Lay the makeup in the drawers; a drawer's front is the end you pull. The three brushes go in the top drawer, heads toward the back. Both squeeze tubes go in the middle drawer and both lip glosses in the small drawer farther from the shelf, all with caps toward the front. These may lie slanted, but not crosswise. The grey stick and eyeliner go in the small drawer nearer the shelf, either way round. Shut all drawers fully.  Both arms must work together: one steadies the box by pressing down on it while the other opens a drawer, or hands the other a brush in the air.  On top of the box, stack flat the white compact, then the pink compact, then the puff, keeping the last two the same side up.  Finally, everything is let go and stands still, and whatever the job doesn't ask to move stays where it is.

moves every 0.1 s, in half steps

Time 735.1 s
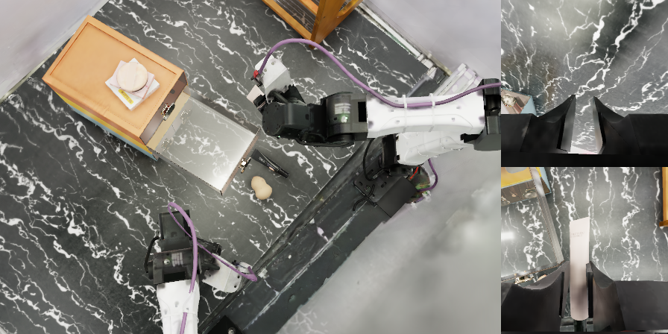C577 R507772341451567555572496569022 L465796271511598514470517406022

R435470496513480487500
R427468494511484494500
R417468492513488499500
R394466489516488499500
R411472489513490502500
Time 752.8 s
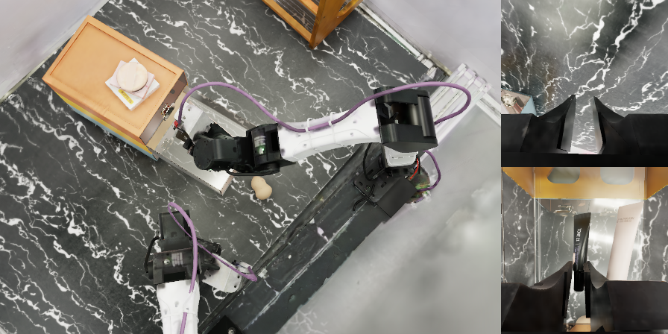C577 R471792326436566538551500586017 L465796271511598514470517406022

R497498506
R499496504
R500498503
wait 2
R501500504
R501500504
R503500503
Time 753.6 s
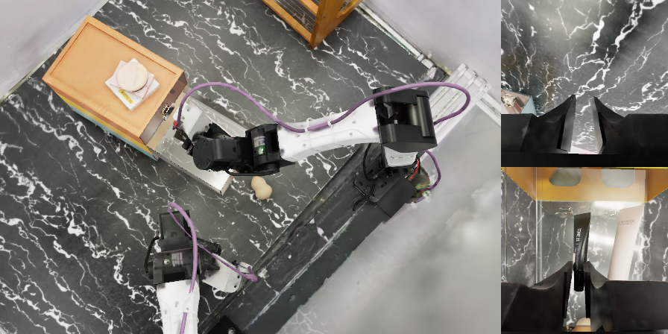C577 R470792326435566539551500586017 L465796271511598514470517406022

hold
hold
hold
hold
R501500501500500500514
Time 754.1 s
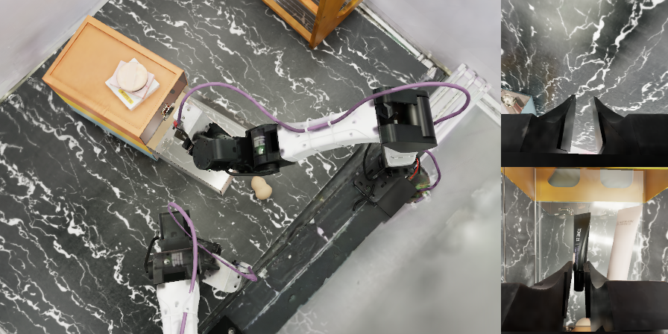C577 R470792326435566539551499586017 L465796271511598514470517406022

R501500501499500499512
R500500500500500500510
hold
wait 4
R506476497
R510454496
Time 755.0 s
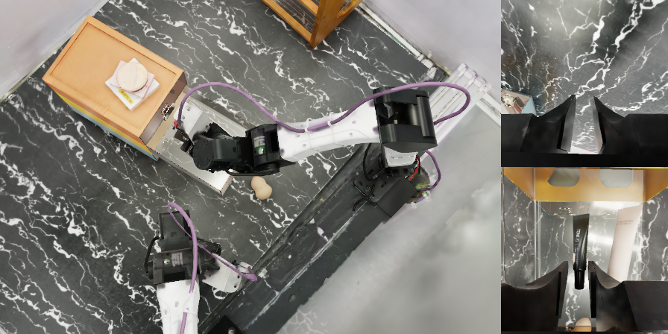C577 R471792326436566539551499586028 L465796271511598514470517406022

R514430495
R513402493
R516384490499500507500
R523386489497500506500
R552408488
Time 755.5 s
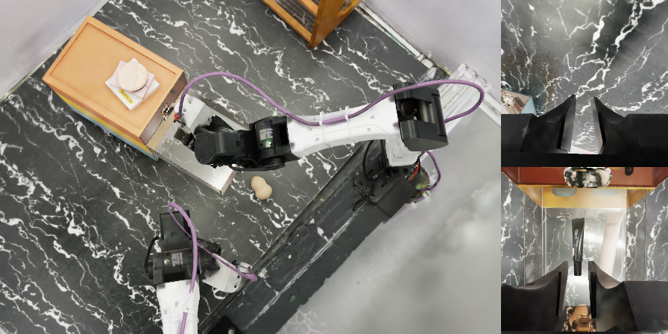C577 R473779327436566540551499586028 L465796271511598514470517406022

R574428487496496499500
R594444484494496497500
R603456483492494497500
R608474481490494493500
R606502474490494490500
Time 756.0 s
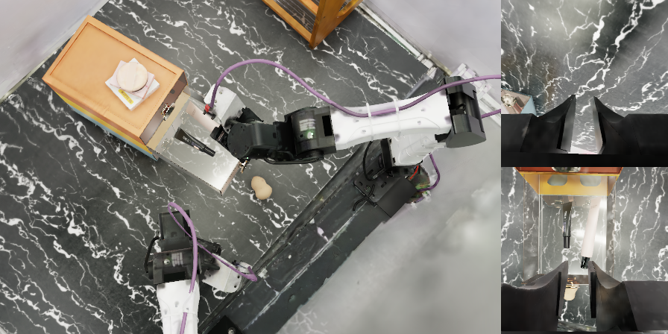C577 R488768327434565538551500586028 L465796271511598514470517406022

R604524466489494489500
R602540459489494486500
R575532466489496489500
R551542461490500490500
R536558457492502491500
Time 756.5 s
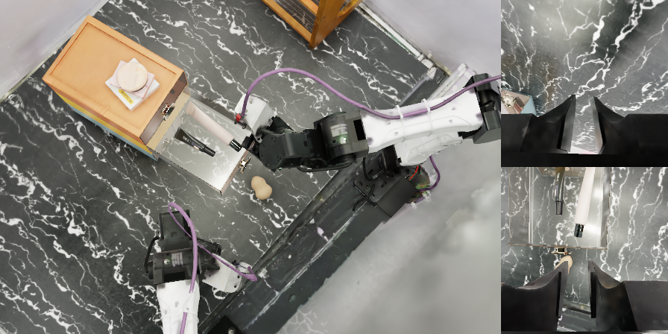C577 R502773321436569534548501588028 L465796271511598514470517406022

R535580447494504491500
R525560459497504494500
R493550467497508500500
R464550471499512504500
R459550473499510504500
